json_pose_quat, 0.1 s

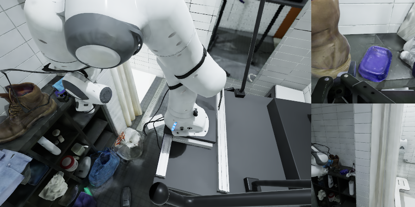R 596 -10 390, 89 -26 -38, -27 -96 1, 88. Camera 14 428 997, 14 -59 -80, -97 -23 0
{"arm": {"position": [0.596, -0.010, 0.390], "rotation": [0.082, 0.823, -0.110, 0.552], "gripper": 0.088}}

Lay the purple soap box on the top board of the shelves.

{"arm": {"position": [0.592, -0.011, 0.398], "rotation": [0.081, 0.822, -0.115, 0.552]}}
